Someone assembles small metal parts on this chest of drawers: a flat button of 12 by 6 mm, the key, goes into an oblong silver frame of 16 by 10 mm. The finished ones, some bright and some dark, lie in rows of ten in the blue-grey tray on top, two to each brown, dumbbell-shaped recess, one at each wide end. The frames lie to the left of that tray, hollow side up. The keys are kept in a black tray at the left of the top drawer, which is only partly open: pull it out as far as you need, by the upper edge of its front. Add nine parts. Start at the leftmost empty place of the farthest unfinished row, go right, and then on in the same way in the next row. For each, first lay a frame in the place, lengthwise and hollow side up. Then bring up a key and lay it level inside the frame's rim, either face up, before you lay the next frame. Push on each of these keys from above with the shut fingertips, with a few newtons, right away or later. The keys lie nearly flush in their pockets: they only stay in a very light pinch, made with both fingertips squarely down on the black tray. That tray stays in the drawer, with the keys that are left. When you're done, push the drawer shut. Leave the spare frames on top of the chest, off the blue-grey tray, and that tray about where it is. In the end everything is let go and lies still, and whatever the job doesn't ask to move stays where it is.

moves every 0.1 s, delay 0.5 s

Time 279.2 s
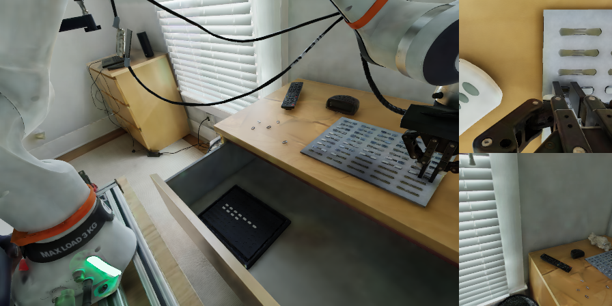C537 R590600337500600500436500577014e485480324

R500488500
R500475500
R500464499
R498462499
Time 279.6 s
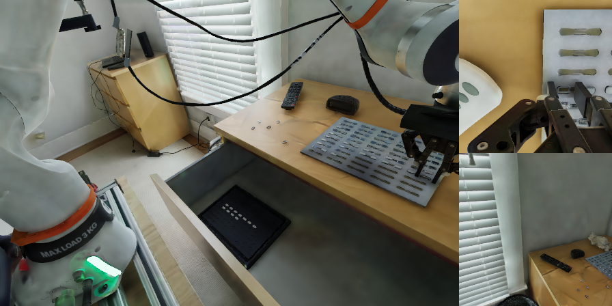C537 R590600337500600500436500577023e484480324

R495464498
R492475498500500503500
R492486498500500504500
R491494497500500504500
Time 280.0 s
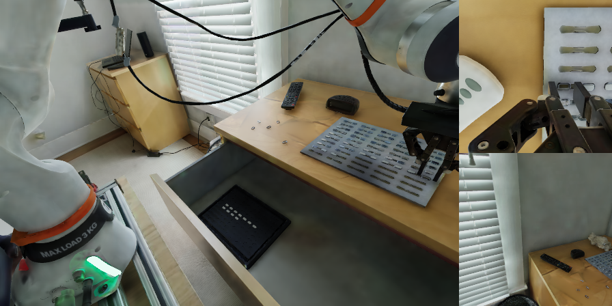C537 R591597337502600500436501577023e484479324

R492498497500500504500
R493498497500500503500
R493497498500500503500
R495497498
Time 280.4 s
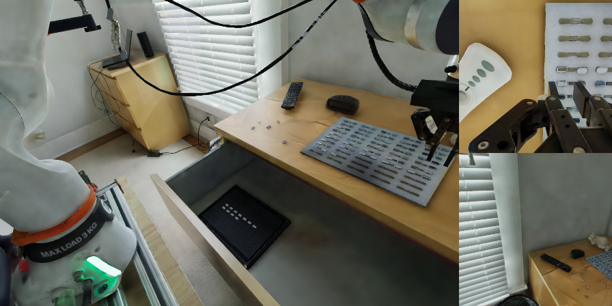C537 R592589337503600500436501577023e482475323

R496496498
R498496499
R500497500
hold
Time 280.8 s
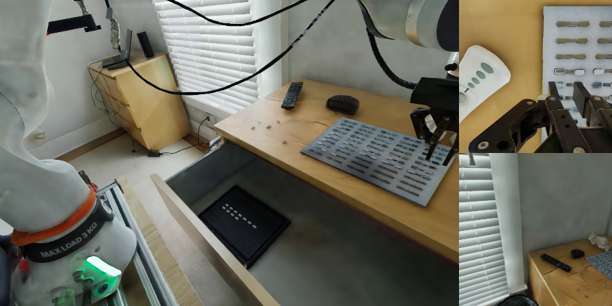C537 R591588337501600500436501577023e481475323

hold
hold
hold
hold
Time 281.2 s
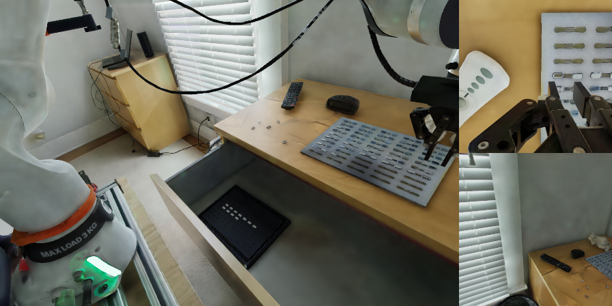C537 R590588336500600500436500577023e481475323

hold
R495501501500499500494
R489502503500499500494
R475502506
R464500508
R456498510
R451497511
R449496511499500497500
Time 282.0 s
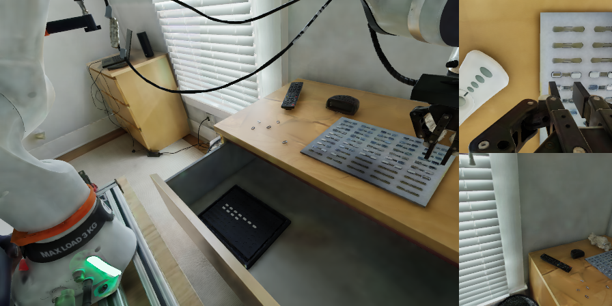C537 R589588337499600500436499577017e480473323

R448496511499501497500
R447497511499501496500
R447497510499501496500
R461497506499501496500
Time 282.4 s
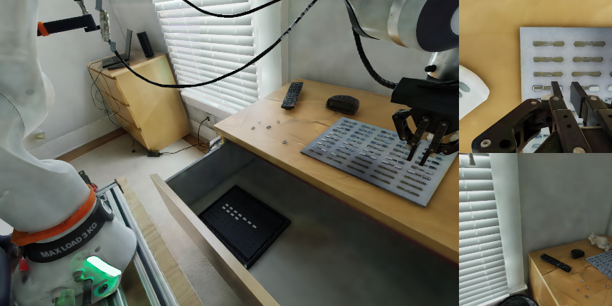C537 R579589340497600501435497576017e476468323

R461496506499501496500
R461496507499501496500
R456497509499501496500
R467497507499502496500
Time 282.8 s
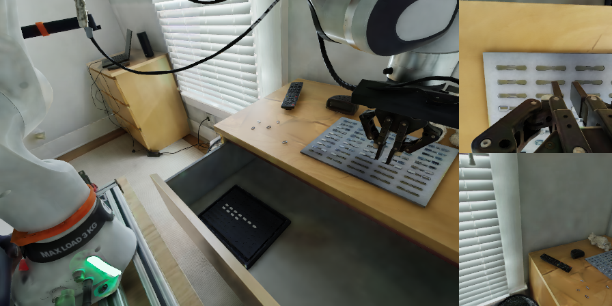C537 R565589344497600501434497575017e469460324

R465496508499501496500
R463496508499501495500
R458496509499501495500
R468496507499501495500
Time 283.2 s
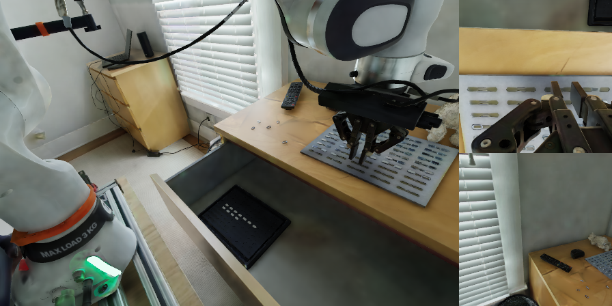C537 R553589346496600501434497575017e462455324

R466495508499501496500
R465495508499501495500
R460496509499501495500
R469496507499501495500
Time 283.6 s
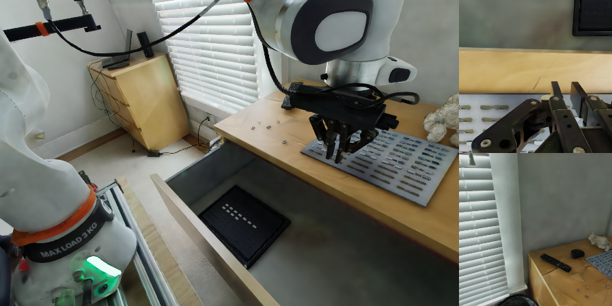C537 R543589349496600501434497575017e456451324

R467495508499500495500
R466494509499500495500
R460495510500500495500
R470495508500501495500
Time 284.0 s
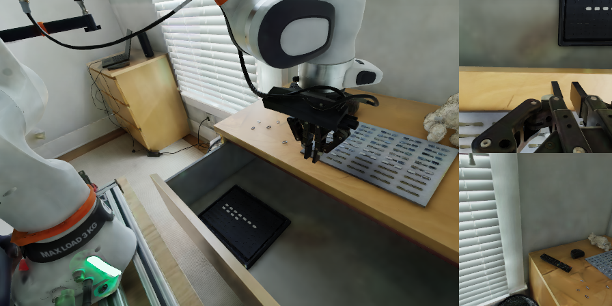C537 R532589351496600501434497575017e449447324

R468495509500501495500
R467495510500501495500
R461496512500501495500
R471495510500500495500
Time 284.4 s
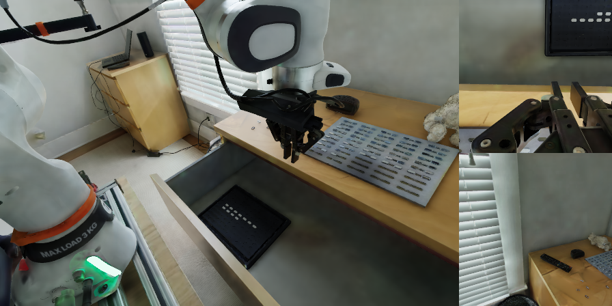C537 R519590354497600500433497574017e442444324

R470499510501500495500
R469503511501501495500
R463508512501501496500
R472506511501501496500
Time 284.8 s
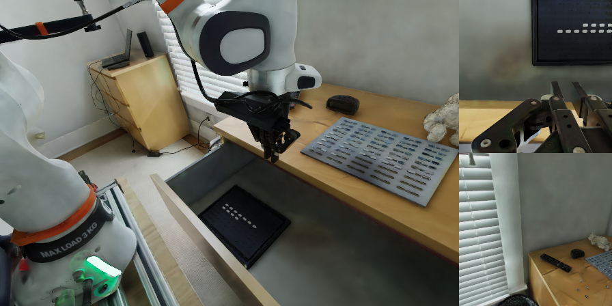C537 R508590357497600500433498574017e435442323

R475513512502501496500
R478519512502501496500
R476527512502501496500
R483523511502501497500
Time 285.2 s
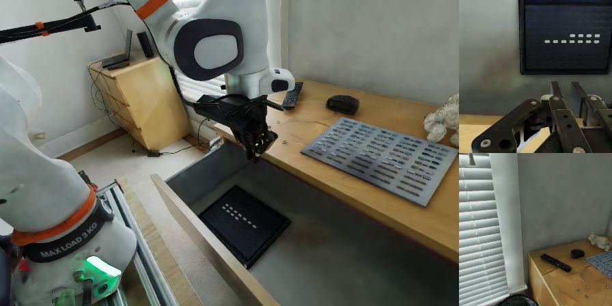C537 R497592359497600499433499574017e430441323

R488531511501501497500
R493537511501500497500
R493545512502500497500
R495538511
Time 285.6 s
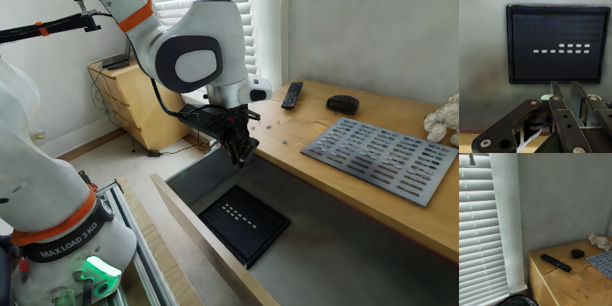C537 R488596361499600499432500574017e430441324

R496542510
R499544510
R502549511
R504540512
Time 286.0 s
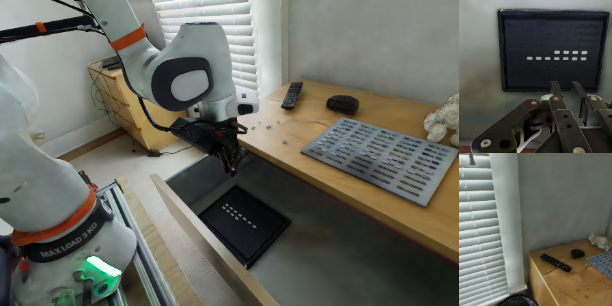C537 R484605362501600499432502573017e437443328

R505544511
R506547511
R506552510
R506542509
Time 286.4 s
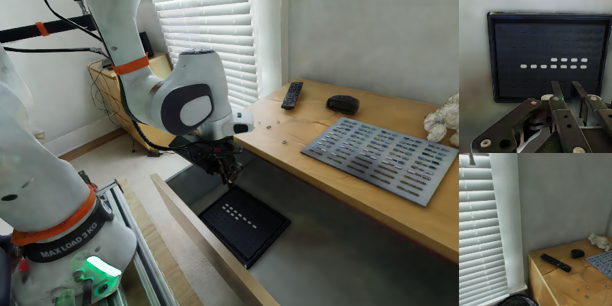C537 R480615362500600500432500574017e447449335

R507546508
R508547507
R509547507
R509541506
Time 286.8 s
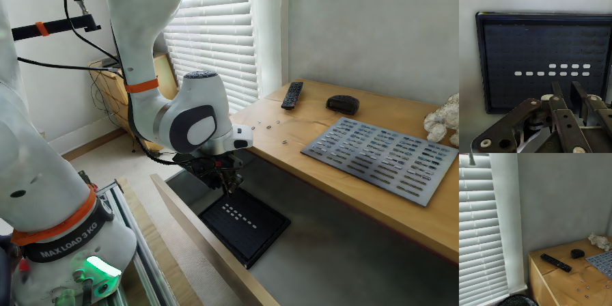C537 R479626363500600500432500573017e456458345

R509537506
R510533506501500497500
R510529507501500497500
R509525506501500497500
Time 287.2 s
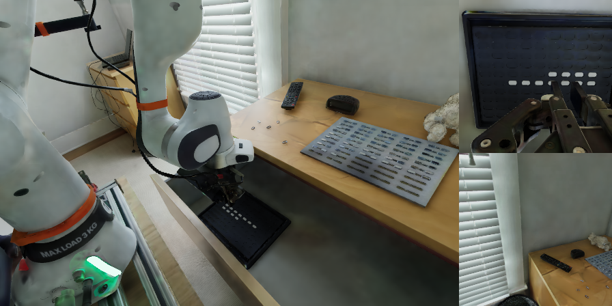C537 R478637363499600500432499573017e463469353

R509522506501501497500
R508517506501501497500
R508515506501501497500
R507515506501501497500
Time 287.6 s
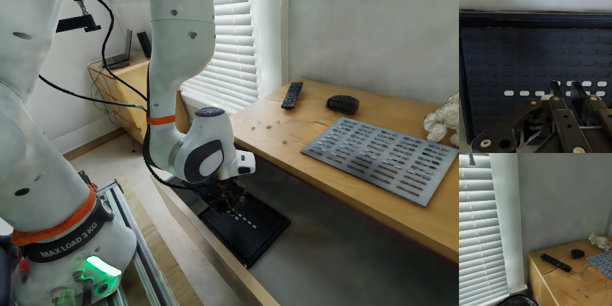C537 R478645363499600500432499573017e467477358

R507515506501501497500
R506516506501501497500
R506513506501500497500
R506510506501500497500
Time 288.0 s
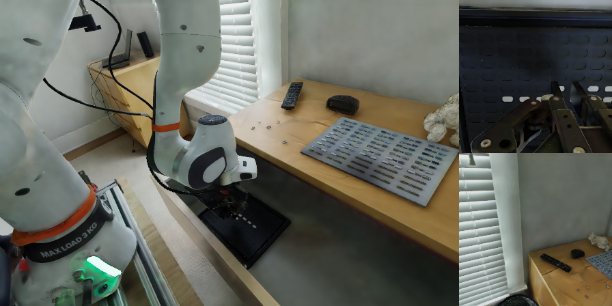C537 R479650363499600500432499573017e469482360

R506507506501501497500
R507506505501501497500
R507505505501501497500
R506505504
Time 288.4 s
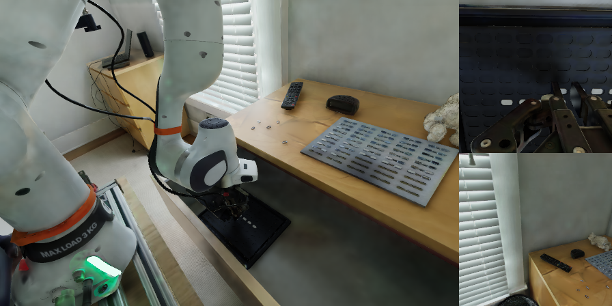C537 R479653363499600499432500573017e470485361

R504504502
R502502501
hold
hold
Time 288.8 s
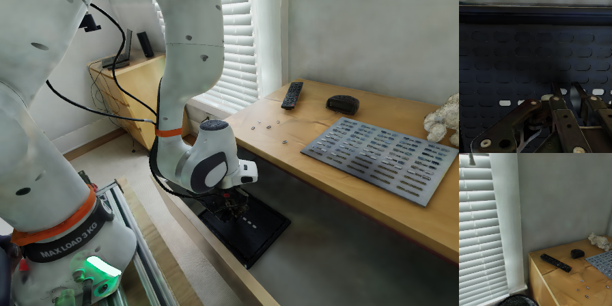C537 R479654364500600500432500573017e470487362

hold
hold
hold
hold
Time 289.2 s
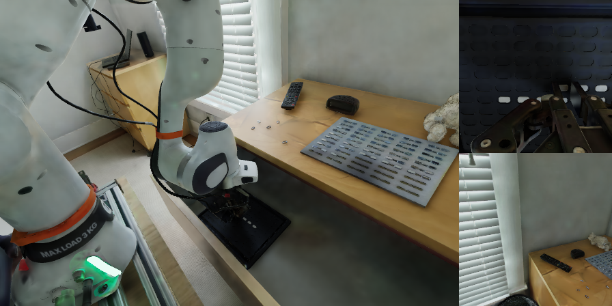C537 R480655365502600500432501574017e469488364

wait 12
R498500499
R498500498
R498500499
hold
hold
hold
hold
hold
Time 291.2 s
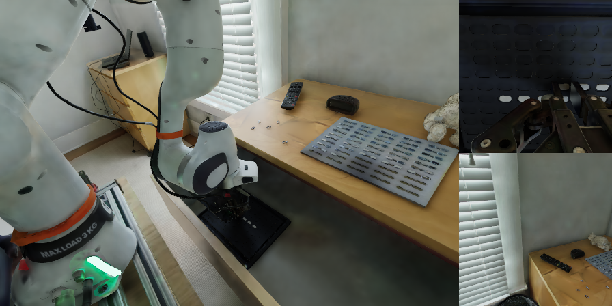C537 R480655365502600500432501574017e469488364

hold
R500502500
R501503500
R501505500
R501507500
R501507500
R501507500
R501507500
R501507500
R501507500
R501507500
R502505501
R502504501
R502502501
R502501501
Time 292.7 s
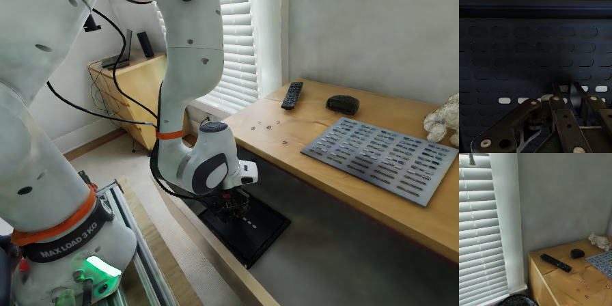C537 R480655365501600500433501574017e470488364

R502501501
R501501501
R499501500
hold
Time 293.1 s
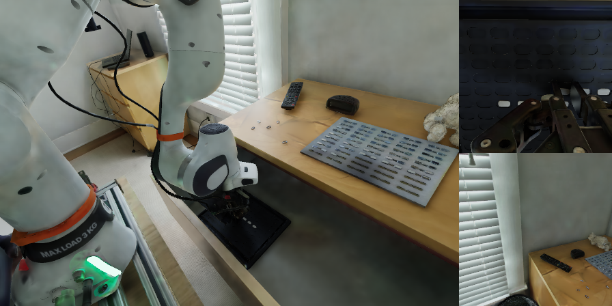C537 R480656365501600500432501574017e470489364

hold
R499501499501500499495
R499501499501500499495
hold
R498501498
R498501498
R498501498
R498501498
R498501498
R498501498
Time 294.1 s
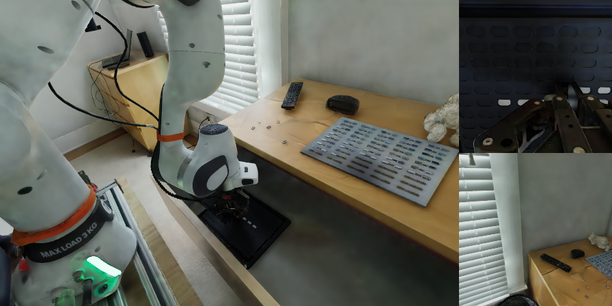C537 R480656365502600501433501574012e470489364

R498501498
R498501498
R498501498
R498499498
R498498498
R498496499
R498494499
R498493499
R498491499
R498489499
R498488499
R498481499
R498474498
R497462498
R496452496
R494451494
R493454492
R492464490497499502500
R491474490497499502500
R491481490497499502500
R491486490498500502500
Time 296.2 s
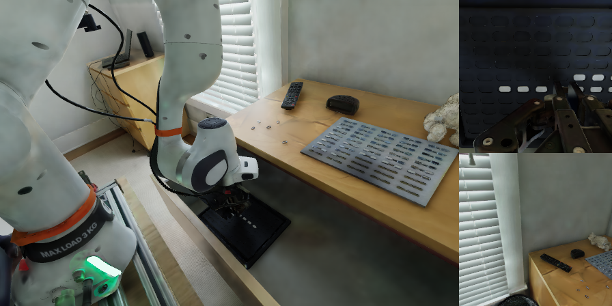C537 R482651367503600502433500574012e468485362

R492488490498500502500
R492488491
R494488493
R497489496
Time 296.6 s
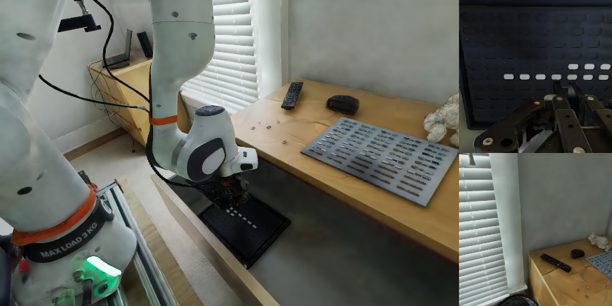C537 R482644367503600502432501574012e466477359

R499493498
R500497499
hold
R500503500
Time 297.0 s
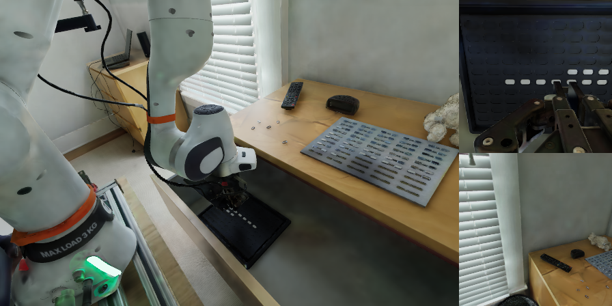C537 R480643365502600501433501574012e465475358

R501503501
R501503501
R501503501
R501503501
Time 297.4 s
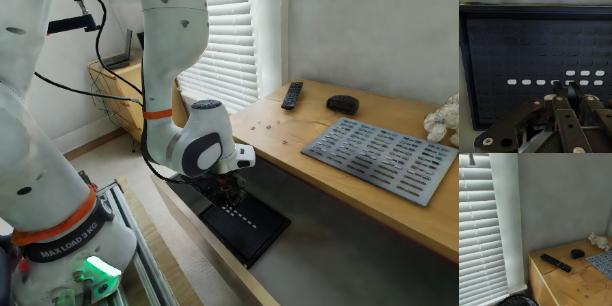C537 R480640364502600501432501574012e464472357

R501503501
R501503501
R501503501
R501503501
R501503501
R501503502
R501502502
R501501502
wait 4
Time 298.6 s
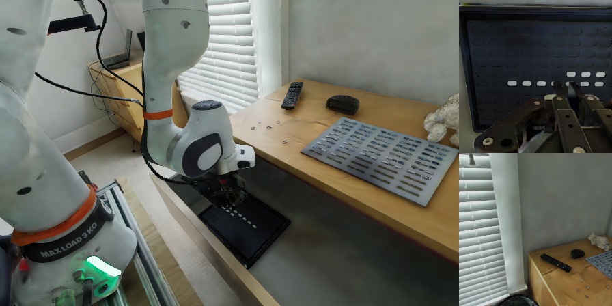C537 R480641364501600500432501574012e464473357

R499493501
R499487501
R500473500
R500459500
R501440497
R501425494
R501413492
R498430491
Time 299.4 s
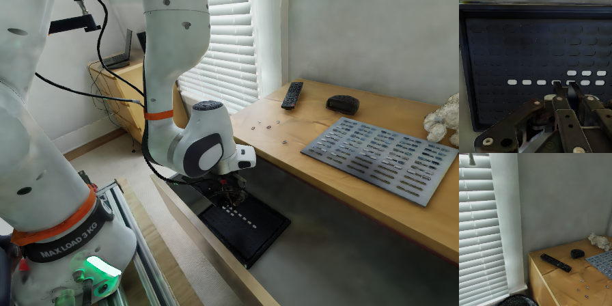C537 R481640365502600501432501574012e463471355

R498428488
R501428485
R507423484499499501500
R523425480
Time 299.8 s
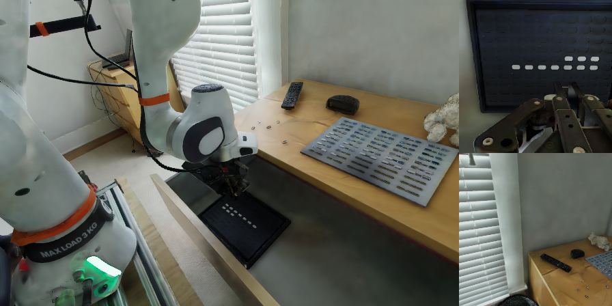C537 R483626367502600501433500574012e457460346

R534431477
R539450478
R541468481
R542483485500499502500
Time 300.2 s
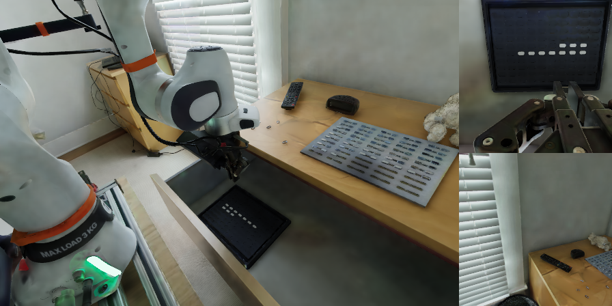C537 R486608366501600502434499575012e443447331

R529493490500499503500
R531499492500499503500
R534502492500498503500
R541503491499498503500
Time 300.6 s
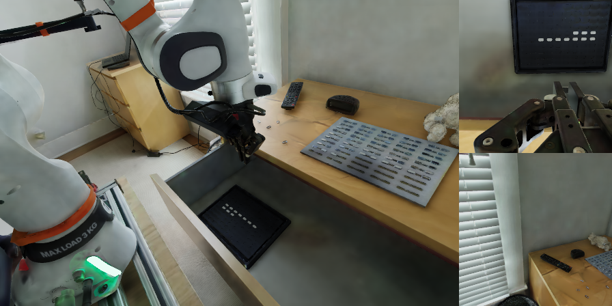C537 R499590360503600500434502575012e429441323

R533504492499497503500
R535504492499497503500
R537505492500497503500
R543504490500498503500
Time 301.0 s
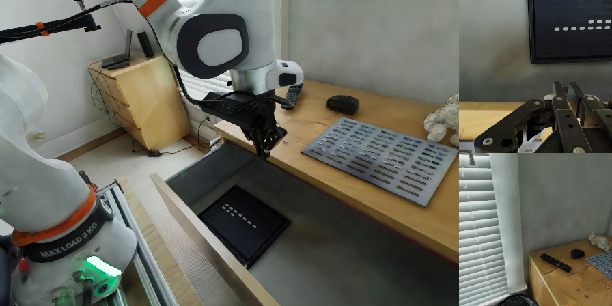C537 R509588357503600501436501577012e432441322

R534503492500498503500
R536503492500497503500
R538504493499497502500
R543503492499497502500
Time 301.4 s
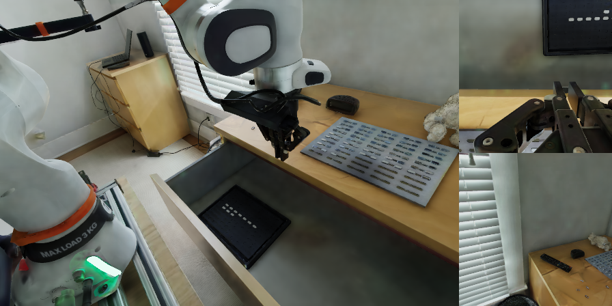C537 R520588354503600500436501577012e439443322

R534503494500497502500
R536504493500497503500
R538504492500498503500
R544503492500498503500
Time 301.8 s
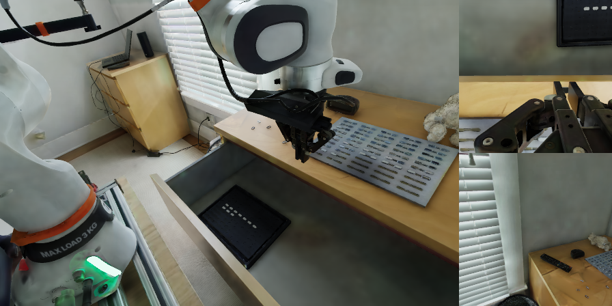C537 R531589351502600501436501577012e446446322

R534503494500497502500
R536503494500497502500
R538504494500497503500
R544503493500497503500
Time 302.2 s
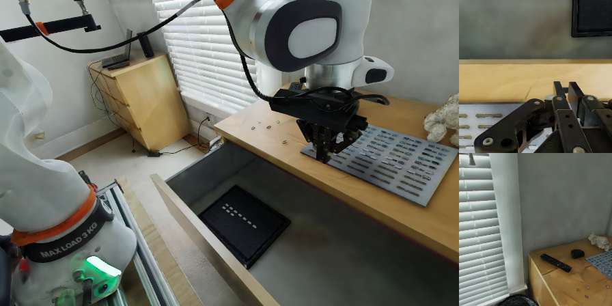C537 R540589348502600500436501577012e452449322

R535503495500497502500
R537504495500497502500
R539504494501497502500
R545503493501497503500
